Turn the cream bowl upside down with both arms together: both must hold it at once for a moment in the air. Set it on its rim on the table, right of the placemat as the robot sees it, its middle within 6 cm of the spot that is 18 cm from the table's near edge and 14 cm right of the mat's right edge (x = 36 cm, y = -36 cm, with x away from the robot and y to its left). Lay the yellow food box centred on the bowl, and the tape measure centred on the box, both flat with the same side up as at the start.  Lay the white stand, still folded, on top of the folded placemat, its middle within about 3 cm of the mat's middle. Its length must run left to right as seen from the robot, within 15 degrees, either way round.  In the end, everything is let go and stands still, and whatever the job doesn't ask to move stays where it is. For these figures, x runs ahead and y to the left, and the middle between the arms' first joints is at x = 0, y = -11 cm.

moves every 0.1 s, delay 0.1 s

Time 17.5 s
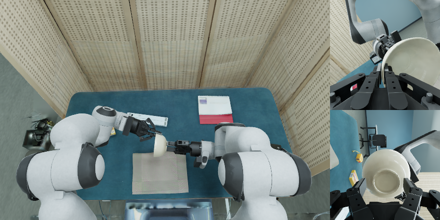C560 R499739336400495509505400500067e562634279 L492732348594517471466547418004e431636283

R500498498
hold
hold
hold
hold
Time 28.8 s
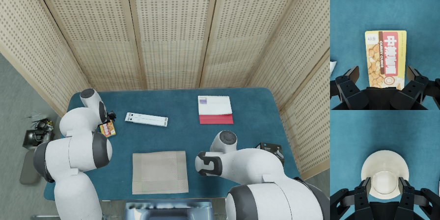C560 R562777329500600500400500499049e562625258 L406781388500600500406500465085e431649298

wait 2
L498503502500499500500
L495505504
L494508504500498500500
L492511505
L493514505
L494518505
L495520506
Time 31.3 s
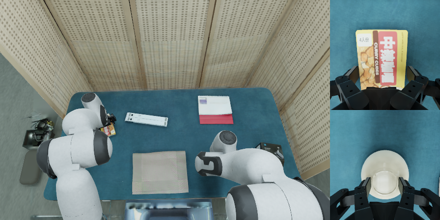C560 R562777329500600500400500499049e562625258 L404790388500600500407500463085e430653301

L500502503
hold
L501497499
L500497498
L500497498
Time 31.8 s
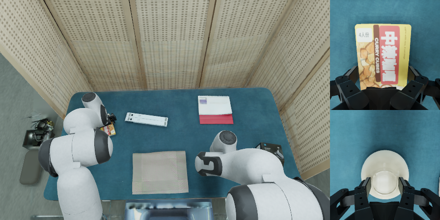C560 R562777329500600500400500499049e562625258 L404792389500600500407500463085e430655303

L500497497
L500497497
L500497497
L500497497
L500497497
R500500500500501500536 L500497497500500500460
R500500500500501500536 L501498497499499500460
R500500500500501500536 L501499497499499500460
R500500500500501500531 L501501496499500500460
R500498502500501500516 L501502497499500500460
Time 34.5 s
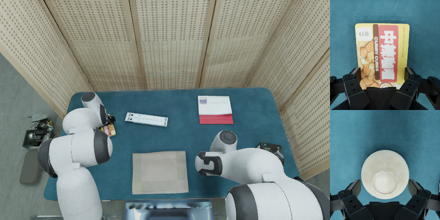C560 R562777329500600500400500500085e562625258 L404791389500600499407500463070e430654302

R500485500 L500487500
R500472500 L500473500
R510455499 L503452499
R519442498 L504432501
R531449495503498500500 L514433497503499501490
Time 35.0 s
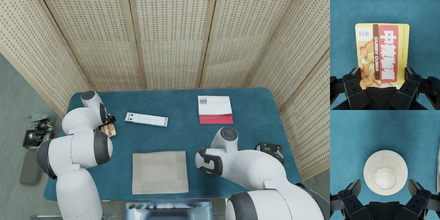C560 R563771329500600498400500501085e561624253 L406786388502600497407500463070e431652300

R539462493503497500500 L524442492503499502490
R542477491502497501500 L531456486502499503490
R535490490 L525471487502499503490
R538495490 L527481487502500503490
R541495491 L527485487502500503490
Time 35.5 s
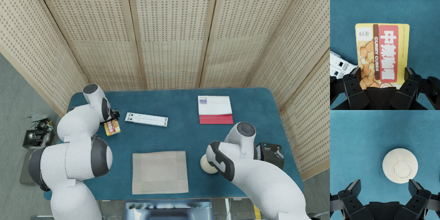C560 R575758329500600500400500501085e560623239 L417770384503600498407502463070e435641290

R547492491 L531485488503499503490
R541491493 L525485493504499503490
R543489494501497498500 L527485494504500503490
R545488494501497498500 L529486494505500503490
R549487493500497498500 L534488493505500503490
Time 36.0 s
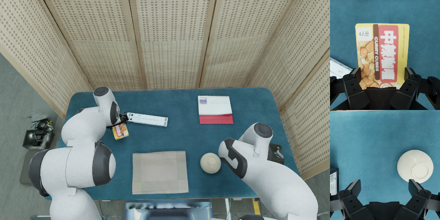C560 R589756327498600500400498502085e562623238 L431769377503600495407501463070e438637285

R542489493500497498500 L527489496505500502490
R544490493500496498500 L529489495505500502490
R545490493500496498500 L530488495506500502490
R549490492499496499500 L534488494506499502490
R542493493499496499500 L527488497506499502490
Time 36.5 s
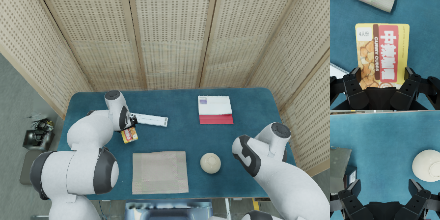C560 R604752326499600501400499502085e563623237 L444769372502600495407500463070e442635281

R539495494499496499500 L529488497506500502490
R537497495499496498500 L531488497506500502490
R537499496498496498500 L535488495506500502490
R532501496498496499500 L529488498506500502490
R524504497498496499500 L531488498506500502490
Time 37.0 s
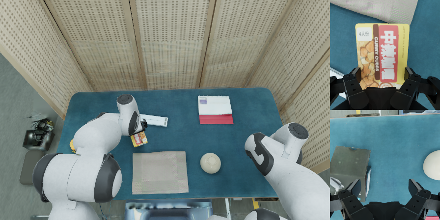C560 R616748324499600502400499502085e565623237 L458769366502600495407500463069e445633278

R516506498498497499500 L532488498506500502490
R511507499498497499500 L536488496506499501490
R509507499498496499500 L530489499506500501490
R509506499498496499500 L532489499506500501490
R509506499498496499500 L533489499506500501490
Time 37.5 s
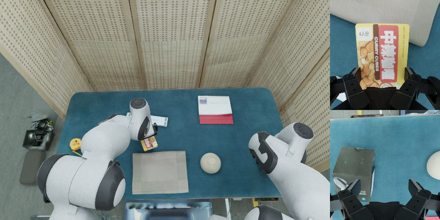C560 R619748324499600502400499502085e566623238 L472769360501600494407499463070e448632275

R508505499498497499500 L538489498506499501490
R506504499 L531488501506500501490
R503502500 L533488500506500500490
L535488499506500500490
L539488498506499500490
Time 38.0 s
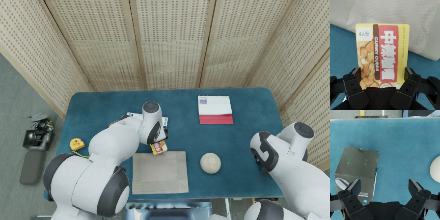C560 R621750324499600499400499499085e567623241 L486769355500600494407498463070e451632274

R499499500 L532489501506500500490
R499499500 L534489500506500500490
L536489501506500500490
L541489500506499500490
L535489504506499500490
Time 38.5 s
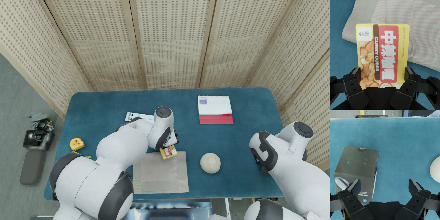C560 R621750324500600499400500499085e567623241 L499769348500600494407498463069e455632272

L539489505506500499490
L541489505506500499490
L545490505506500499490
L539492508505500500490
L542493507505500500490
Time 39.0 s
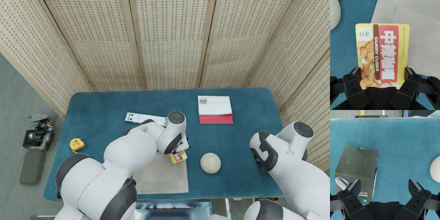C560 R621750324500600499400500499085e567623241 L512767342500600496407498463069e458632270

L544495506504499500490
L548497504504499500490
L541497507504499500490
L543497507503500500490
L541497508503500500490
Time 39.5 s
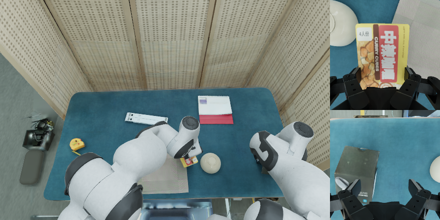C560 R621750324500600499400500499085e567623241 L526767337500600497407499463069e462634270

L540497509503500500490
L538497509504499499490
L534497510504499499490
L526496513504499499490
L522497514503499500490
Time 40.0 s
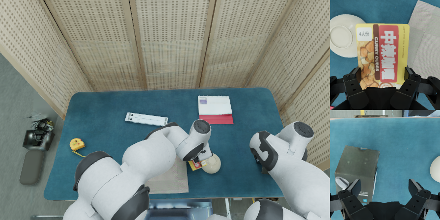C560 R621749324500600500400500499085e567623241 L537768333500600497407499463069e466636271

L520497515503499500490
L519498515503499500490
L520498515504500499490
L520499514504500499490
L521499514504500499490
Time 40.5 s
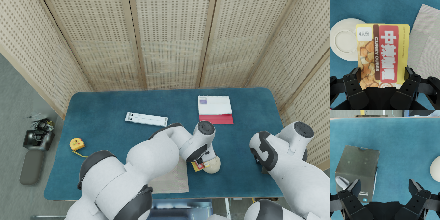C560 R621749324500600500400500499085e567623241 L540768332499600496407498463069e468637272

L520498514504499499490
L518497516504499499490
L516496517504499499490
L514495518504499499490
L512495518504499499490
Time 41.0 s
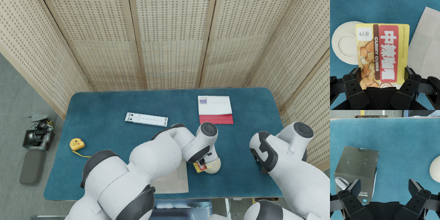C560 R621749324500600500400500499085e567623240 L542769331499600497407498463069e469638272

L512495517504500499490
L512495517503500499490
L511496515503500499490
L507498511
L503500506
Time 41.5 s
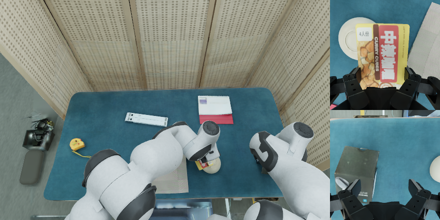C560 R621749324500600500400500499085e567623240 L545768335500600500407500463069e470638273

hold
L498500499
L497499499
L498499499
L498499498
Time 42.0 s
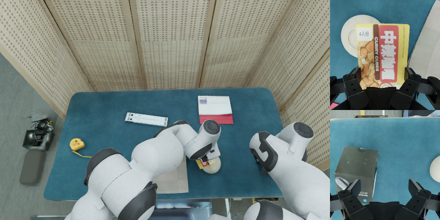C560 R621749324500600500400500499085e567623240 L546768336500600500407500463069e471639274

L498499498
L498499498
L498499498
L498499498
L498499499
L512499494
L526500488
L537500485
L538501488
L538506491
L534510495
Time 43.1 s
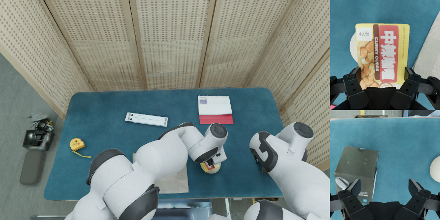C560 R621749324500600500400500499085e567623240 L553767331500600500407500463069e473640273

L529513498
L522512500
L516513502
L512514502
L511514502
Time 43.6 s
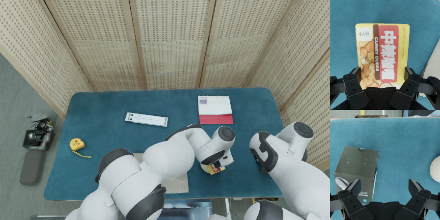C560 R621749324500600500400500499085e567623240 L560770329500600500407500463069e477643275

L511514501
L511512502
L511512502
L511512503
L511512503
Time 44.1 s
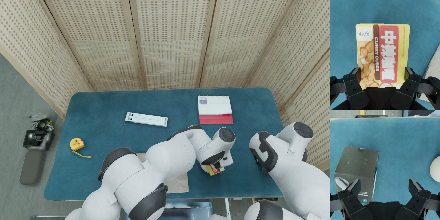C560 R621749324500600500400500499085e567623240 L560773328499600499407498463069e478645276

L511510504
L511508504
L511506504
L511505504
L509505504
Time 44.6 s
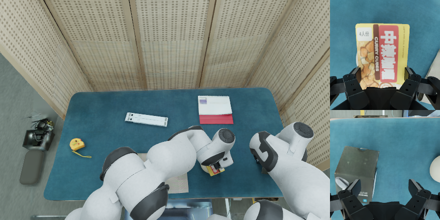C560 R621749324500600500400500499085e567623240 L561775328499600499407499463069e479646277

L506504503
L503503503
L500501502
hold
L498500500
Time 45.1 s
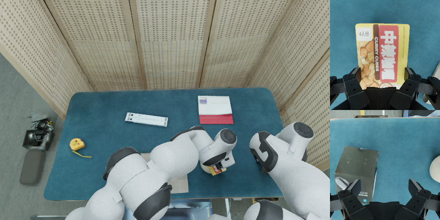C560 R621749324500600500400500499085e567623240 L563776329500600500407500463069e481647277

hold
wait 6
L498500499499500500516
L498499499499500500516
L498499499499500500516
L498499499499500500510
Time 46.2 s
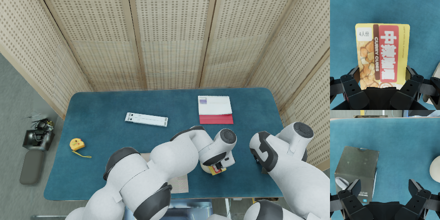C560 R621749324500600500400500499085e567623240 L563776330500600500407500463085e480647277

L498495498
L497491497
L497485497
L496478497
L492467500499498500500
L488458502499497500500
L477462510499493500500
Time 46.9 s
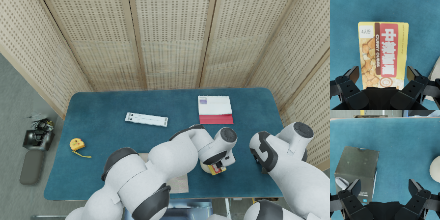C560 R621749324500600500400500499085e567623240 L562772331500600501407500462085e479646276

L468470516498490499500
L460479519498487499500
L464488514497489500500
L464493513497489500500
L466495513497488499500
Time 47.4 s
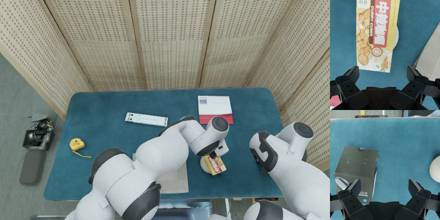C560 R621749324500600500400500499085e567623240 L552764340499600502412501453085e473641275

L465495516497487499500
L471494512498489498500
L470494514498488498500
L470495515498487498500
L467496518498486498500
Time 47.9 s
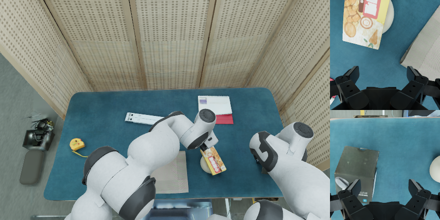C560 R621749324500600500400500499085e567623240 L539764349498600501419499441085e469640277

L474496514499489497500
L472496515499489497500
L472496516499488497500
L468497519499487497500
L475496515499489497500
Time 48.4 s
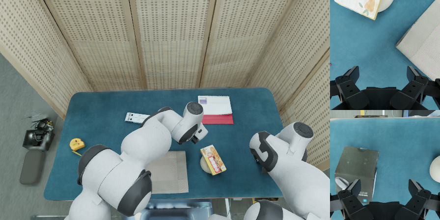C560 R621749324500600500400500499085e567623240 L526765359498600501429499429085e466640279

L474497517499488497500
L473497518499488497500
L471498521499486497500
L477498517499489497500
L477499519499489497500
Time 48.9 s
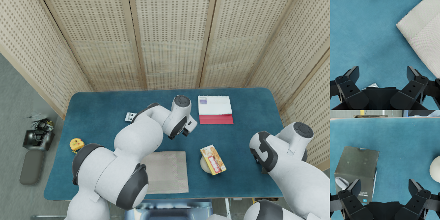C560 R621749324500600500400500499085e567623240 L514765366497600501439499421085e463640281

L477500522499488497500
L474501526500486497500
L481501523500489497500
L480502525499489497500
L480504528499488497500
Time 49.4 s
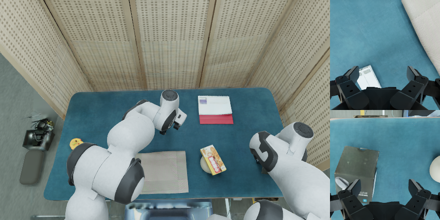C560 R621749324500600500400500499085e567623240 L501765374497600501450499414085e459640283

L476505531499486497500
L482505527499489497500
L481505527499488497500
L480505528499488497500
L476505531499487497500
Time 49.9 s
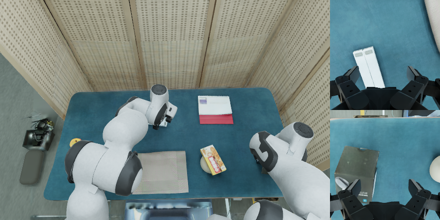C560 R621749324500600500400500499085e567623240 L490766383498600501462500407085e457642287

L482505526498489497500
L481508527498489497500
L483510525498489498500
L484510524498489498500
L486510522498490498500
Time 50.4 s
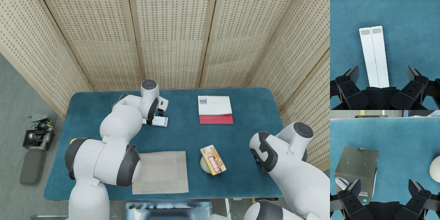C560 R621749324500600500400500499085e567623240 L479768392498600502475501403085e455645292

L490508519498492497500
L497506514498494497500
L502507510498496497500
L505509507498497497500
L506510505498497497500
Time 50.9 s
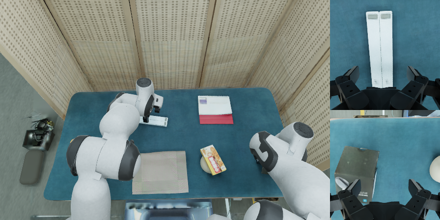C560 R621749324500600500400500499085e567623240 L473772397498600502482501402085e454649296

L506511505498498497500
L505510505498498497500
L505510506499498497500
L506510507499498497500
L506507507500498497500
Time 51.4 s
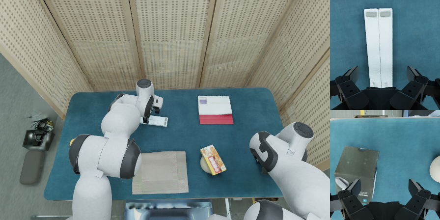C560 R621749324500600500400500499085e567623240 L472775397497600500482500402085e455651297

L507504507500498497500
L507502507500498497500
L507501506500498497500
L507500506500498497500
L507501506500498497500
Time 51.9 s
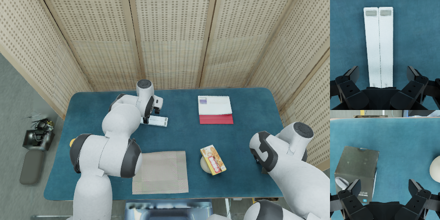C560 R621749324500600500400500499085e567623240 L472776397498600500483500401085e455652298

L506501505500499497500
L504502503
L503501501
hold
hold
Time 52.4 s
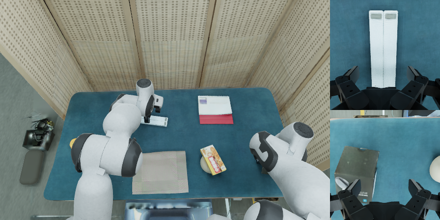C560 R621749324500600500400500499085e567623240 L474777399500600500485500401085e455653299

hold
hold
hold
hold
hold
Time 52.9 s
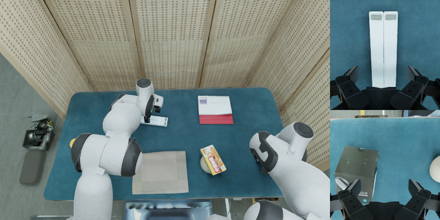C560 R621749324500600500400500499085e567623240 L474777399500600500484500401085e455653299

L494505501
L488511502
L483517504
L481521505
L487518505
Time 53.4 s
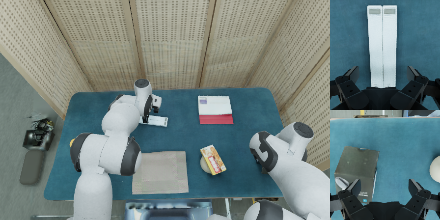C560 R621749324500600500400500499085e567623240 L471779399500600499484499401085e454654300

L493518505
L498516504
L500515504
L500514504
L500513504
